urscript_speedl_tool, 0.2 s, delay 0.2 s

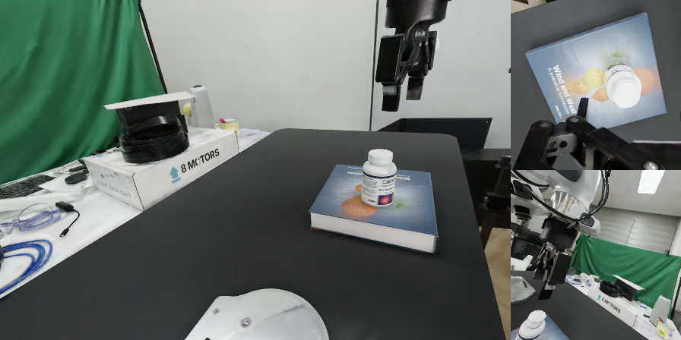R 228 98 416, -1 100 1, -74 0 -67, 84. Camera 326, -5 40 91, 99 12 0

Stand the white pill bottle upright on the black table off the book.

speedl(in_tool([-0.021, 0.008, 0.112, 0.02, 0.01, 0.00]), a=5)
rq_move(1)
